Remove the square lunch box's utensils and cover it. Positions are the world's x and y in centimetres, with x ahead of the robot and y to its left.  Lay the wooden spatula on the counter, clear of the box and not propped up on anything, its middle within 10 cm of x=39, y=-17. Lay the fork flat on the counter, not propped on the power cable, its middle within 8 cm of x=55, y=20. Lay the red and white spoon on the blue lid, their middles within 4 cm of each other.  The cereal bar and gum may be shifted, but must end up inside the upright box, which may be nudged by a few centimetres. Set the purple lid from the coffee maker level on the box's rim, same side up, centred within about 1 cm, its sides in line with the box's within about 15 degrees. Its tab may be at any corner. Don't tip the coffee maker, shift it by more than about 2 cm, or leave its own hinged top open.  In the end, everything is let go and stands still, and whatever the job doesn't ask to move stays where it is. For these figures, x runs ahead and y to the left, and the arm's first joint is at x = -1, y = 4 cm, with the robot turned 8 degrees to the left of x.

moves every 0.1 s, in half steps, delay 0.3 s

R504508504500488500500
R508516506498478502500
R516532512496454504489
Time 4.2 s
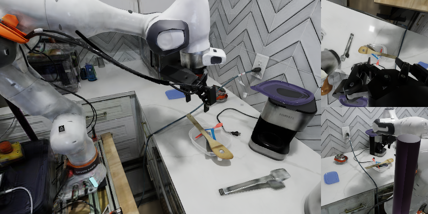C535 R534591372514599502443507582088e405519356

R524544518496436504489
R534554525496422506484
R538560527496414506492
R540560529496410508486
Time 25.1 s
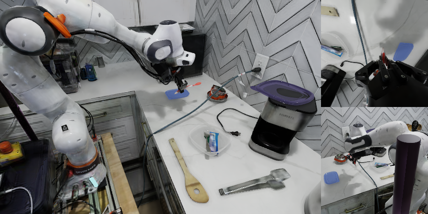C535 R527609441520597515463493593015e415519368

R489536680486508516490
R489560678486508516490
R498604640488506514490
R508636604490506510490
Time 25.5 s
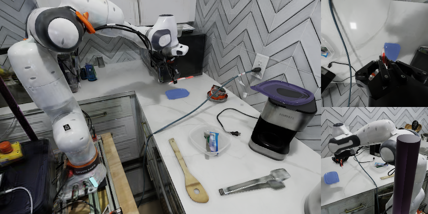C535 R519609469512599508465497594015e427522379

R517642562492506506490
R521634538496506502490
R520604526
R514580520
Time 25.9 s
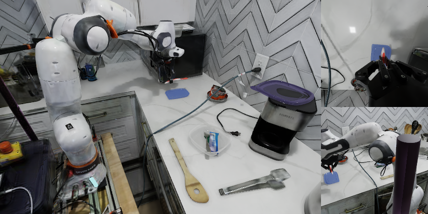C535 R516621483507600503466499594015e438526389

R510558516
R508546512
R508536512
R508532510
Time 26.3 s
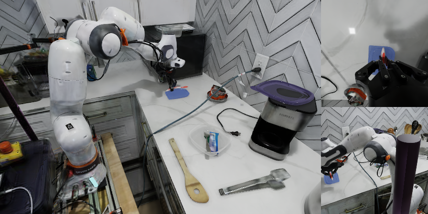C535 R517636486506600502467500594015e444531394

R508528510
R506526510
R506524510
R506522510
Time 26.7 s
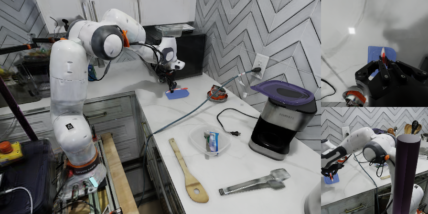C535 R518639486506600502467500594015e445532395

R506522510
R508520510
R506520510
R504514508
R504506506
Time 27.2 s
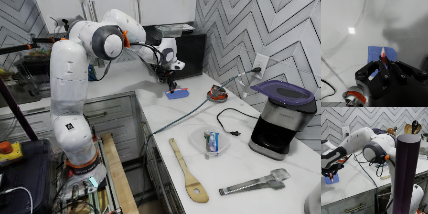C535 R518639486506600502468500595015e445532395

R504498504
R504494502
R504494502
R502496502
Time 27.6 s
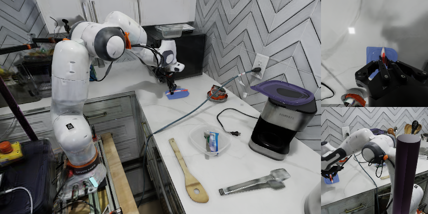C535 R518642487507600502469501595015e446533396

hold
hold
hold
hold
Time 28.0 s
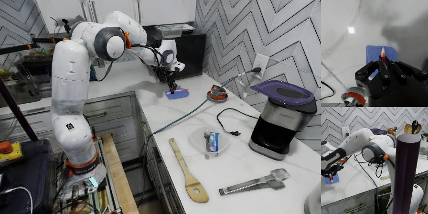C535 R519641488507600502469500595015e446533397

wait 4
R498498498500498502514
R498498498500498502513
R498500500500498500513
R500500500500498500505
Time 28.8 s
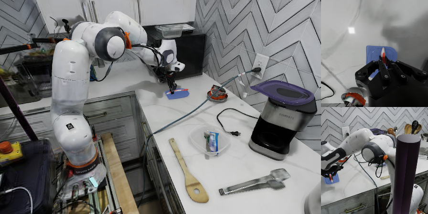C535 R519642488507600502469500595015e446533397

hold
hold
hold
hold
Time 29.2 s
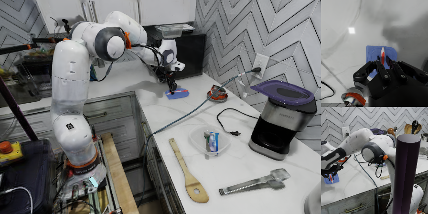C535 R519642488507600502469501595028e446533397

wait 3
R500476500
R500452500
R500402494
R498360488500498502500
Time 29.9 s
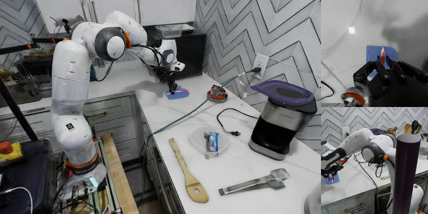C535 R519641488507600502468501595028e446533397

R501350444500484504500
R506358402498470506500
R516402354496458508500
R523440326496452510500
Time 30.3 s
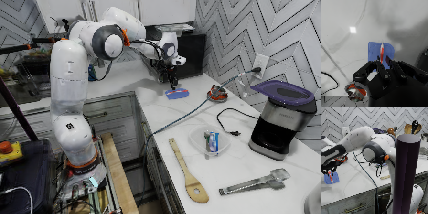C535 R520630487507600500466502594028e444531395

R521474314494448512500
R517490310494444512500
R511494314494444510500
R509492318496442510500
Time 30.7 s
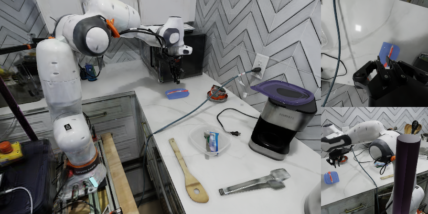C535 R525614468504600498447504585028e438526386

R507490320496442510500
R507488320496442510500
R509490320496444508500
R513492320496446508500
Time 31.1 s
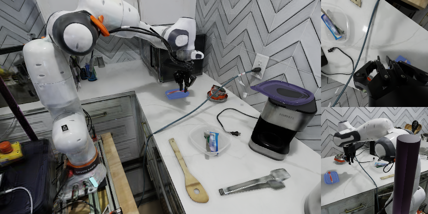C535 R532613440500600493424504565028e434523379

R519498320494450506500
R525504322494454504500
R531518328496464502500
R537528335498472502500
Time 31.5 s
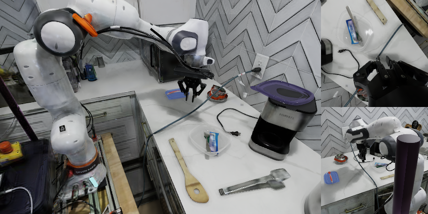C535 R537611413496599490409501540028e431521373

R540536357500482498500
R546544375500490496500
R542542405500494496500
R537538427
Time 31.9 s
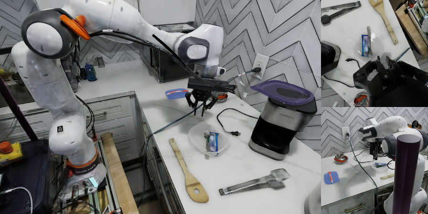C535 R542613386495599486403498523028e431521369

R529528454
R525518470
R520508484500500494500
R516502492500500494500
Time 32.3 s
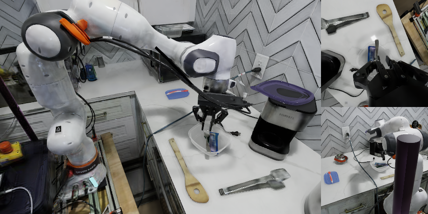C535 R547619371494599486402497521028e434521368

R514500494500500494500
R514500494500500494500
R514500494500500494500
R510500496
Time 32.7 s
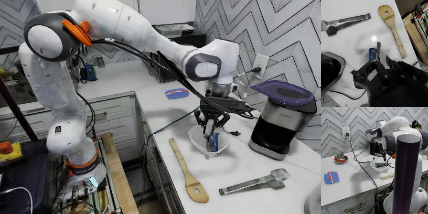C535 R548620369494599486402497520028e436522368

R506502496
hold
hold
hold
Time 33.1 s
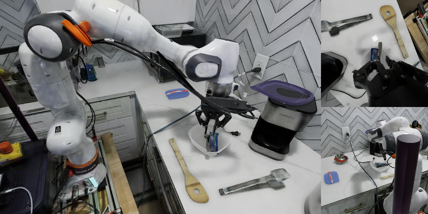C535 R549620368497599486402499520028e436522368

R498502502
R496500502
hold
hold
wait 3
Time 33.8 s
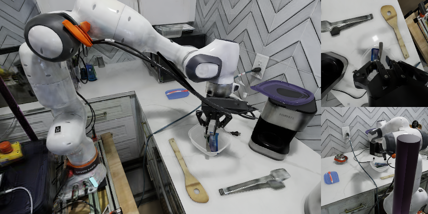C535 R550620368497599486402500520028e436522368

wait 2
R498520498
R496540496500496500500
R494564492
R494580490
R498574488
R500564490
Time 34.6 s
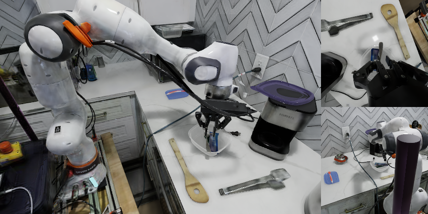C535 R549623368497599486402500519028e436522368

R504546492
R504532494
R506522494
R504516494
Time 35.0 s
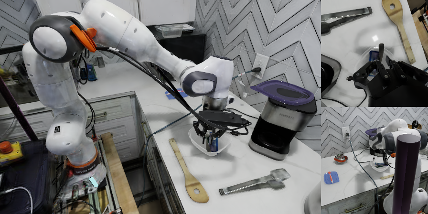C535 R548634366497599486402500519028e439523368

R506510494
R504508496
R506506496
R506504496
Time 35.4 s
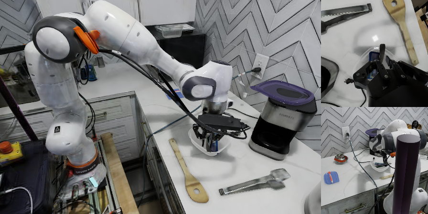C535 R548637366497599486402500518028e440523368

R506504496
R506504496
R506504496500498500472
R504504496500498500472
R504502498500500500476
R502500500500500500485
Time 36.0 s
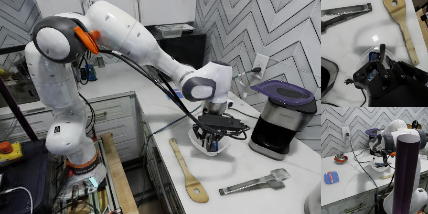C535 R548637366497599486402500518026e440523368

R502500500500500500486
R502500502500500500486
hold
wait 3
R500474500
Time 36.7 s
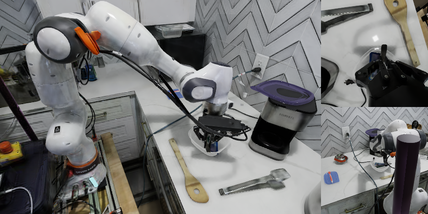C535 R548638365498599486402500518014e440523368

R500448498
R494404508
R486366520
R465358565504506500490
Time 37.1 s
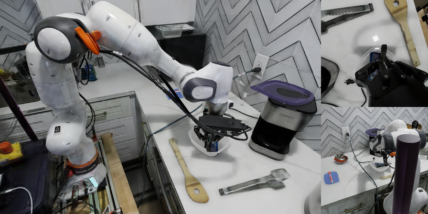C535 R549637365498599486402500518014e440523368

R448364607508514498490
R431404649512528496490
R421438675516536494490
R417468683520544494490
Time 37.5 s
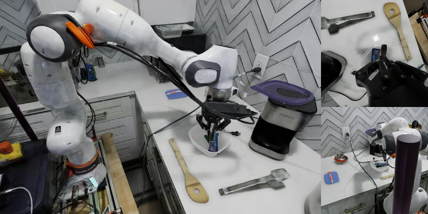C535 R550622369498599486402501518014e436522368

R413484679520548494490
R413490673522550492490
R417490671522550490490
R419508667522550490490
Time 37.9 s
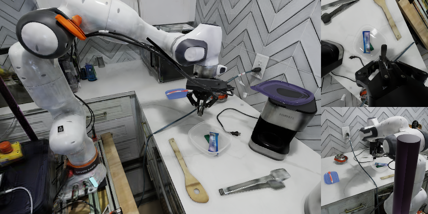C535 R542612396501600494405502532014e428520369

R419524663522550490490
R432572627518542492490
R444612591514534494490
R461630543508522498490
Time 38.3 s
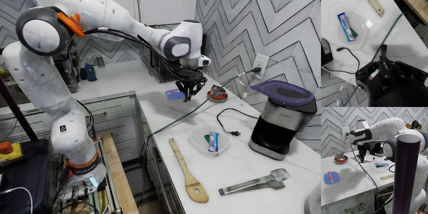C535 R533612423505600504415502552014e424519370

R478632514504516500490
R488608500504512502490
R490582500502510500490
R490554500502508500490
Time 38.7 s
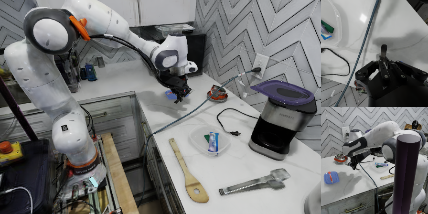C535 R526627438509599509422501563014e425520373

R490534502502508500490
R490520502502506500490
R488512502502506500490
R488506500502506500490
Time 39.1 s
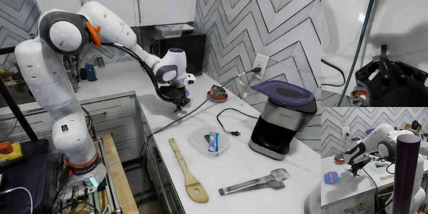C535 R526641438509599509423501564014e430521376

R488502500502506500490
R488500500502506500518
R488500500502506500518
R486500500502506500518
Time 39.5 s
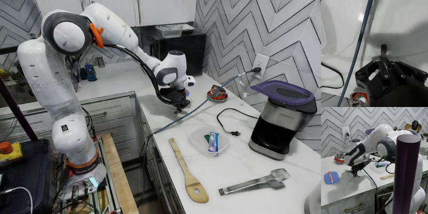C535 R527643438509599510423501564014e432522377

R486500500502506500509
R488498500
R492494498
R496492494
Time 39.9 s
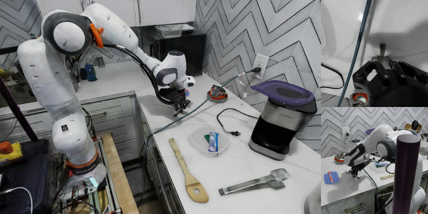C535 R526644438509599510424500565032e432522377

R498492494
R498494496
hold
hold
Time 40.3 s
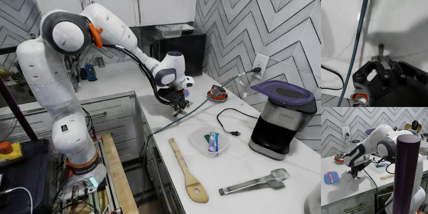C535 R525643438509599510425500566032e431521377

hold
hold
hold
hold
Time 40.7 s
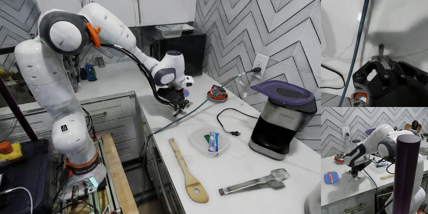C535 R525643438510599510425500567032e430521376

R502478500
R502454500
R502404500
R502360500
R518330492500502500500
R532318485502506498500
R565330469504512494500
R591348458506516494500
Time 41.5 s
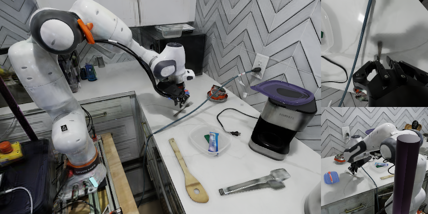C535 R525628438510599511425500566032e424520373

R619374448508520492500
R637394444508522492500
R649406445510522492500
R655414449510522492500
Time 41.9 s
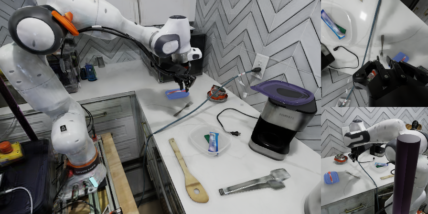C535 R533604434515598513429502570032e419519370

R661416451510522492500
R663416451508522492500
R665416451508522492500
R669418449508522492500
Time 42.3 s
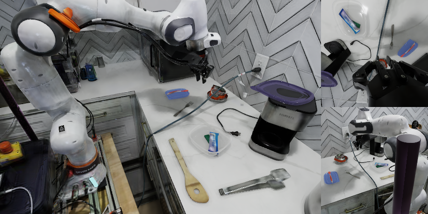C535 R552588424524596517438502579032e424519370

R671428443508520492500
R673440437506518494500
R661466435504512498500
R649486437500506500500
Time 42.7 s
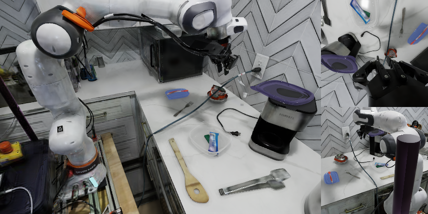C535 R573573415533593519448501585032e435522371

R627502448
R607508458
R580510473496496502500
R560508485496494500500
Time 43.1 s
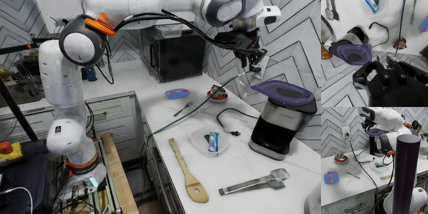C535 R592566405537591520455499590032e450528373

R542506493496494500500
R528506496494494500500
R520508498494496500500
R516510498494496502500
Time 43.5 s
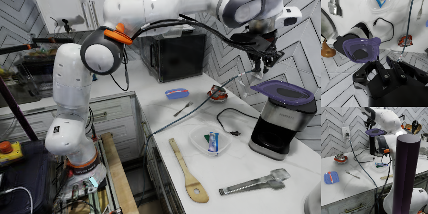C535 R602566400537591520456498590032e461534373

R514512496494496502500
R514512496494496502500
R516512496
R512508500
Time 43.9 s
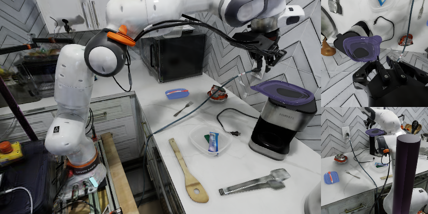C535 R603566400536591520456498590032e463536373

R508502502
R502496502
R498494500
R496496496
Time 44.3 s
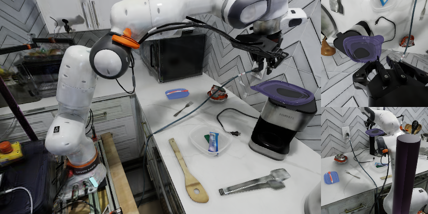C535 R605568400536592519454500589032e465538374

R496498496
R496502496
R496502498
R496502498
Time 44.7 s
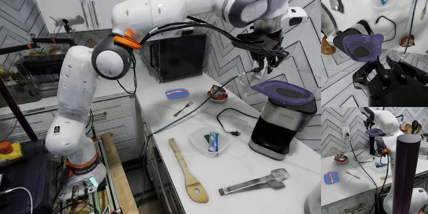C535 R605567400536592518454500589032e466539374

R496502498
R496502498
R496502498
R496502498
R496502498
R496500498
R496498498
R496498500
R496498500
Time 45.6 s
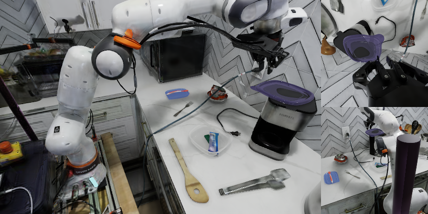C535 R605567400536592518454500589032e466539374

hold
hold
hold
hold
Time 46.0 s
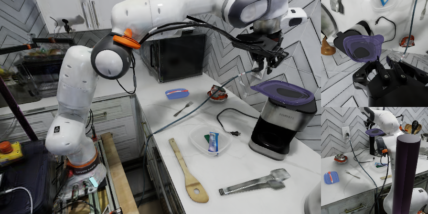C535 R605567400535592518454500589032e465538374

hold
R504500502
R504498502
R504498502
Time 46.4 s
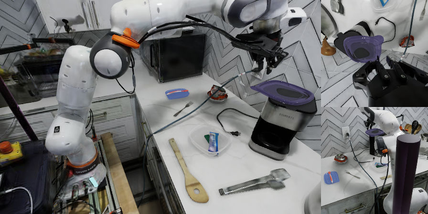C535 R604567399535592518454500589032e465538374

R512516506
R520534508502502498500
R528554510
R532568513
R530564513
R528554512
R524538510
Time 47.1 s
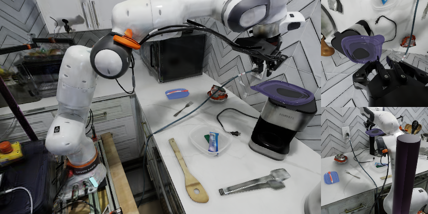C535 R606571400536591518455500589032e465538374

R520526510
R516518508
R514514508
R512510506
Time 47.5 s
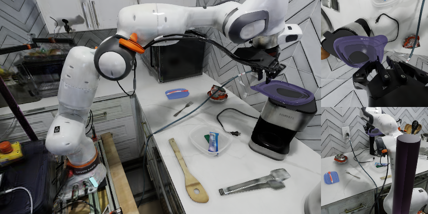C535 R609579401536592518455500589032e467540375

R512508506
R512508504
R512506504
R512506504
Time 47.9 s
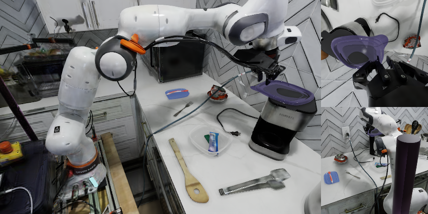C535 R609580402536592518455500589032e467540375

R510504504
R508500504500502500468
R506496502500502500468
R504496502500502500471
R502498500500502500481
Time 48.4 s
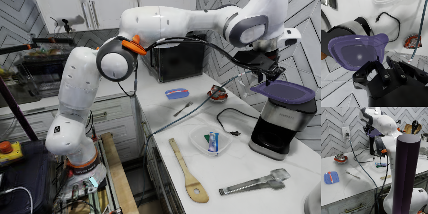C535 R610582402536591518455500589028e468541375

R498498498500502502485
R498498498500502502485
R496498498500502502485
R494500500
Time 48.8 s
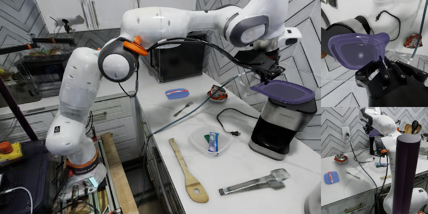C535 R611581403537591518455501589015e469541375

R494500500
R496500500
hold
R492478498
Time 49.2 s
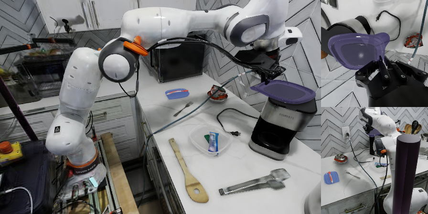C535 R611581402537591518455501589015e469542375

R486456496
R446440489502498500490
R406434484502494500490
R356452480502492500490
